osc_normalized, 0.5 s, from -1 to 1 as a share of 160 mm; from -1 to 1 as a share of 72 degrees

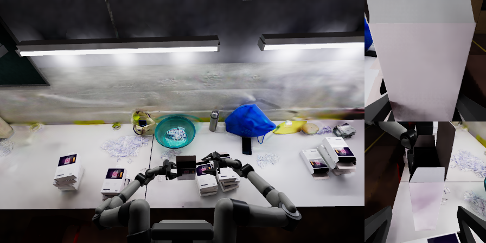R 398 -121 311, 0 96 -26, 100 0 -1, 75. L 396 22 245, -1 -100 -7, -100 1 2, 48. Camera -90 -18 1289, 65 2 -76, 0 -100 -3

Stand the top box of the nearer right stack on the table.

[-0.005, 0.067, -0.010, 0.002, 0.001, 0.002, -0.68, -0.006, -0.003, -0.003, 0.000, 0.005, -0.001, 0.17]
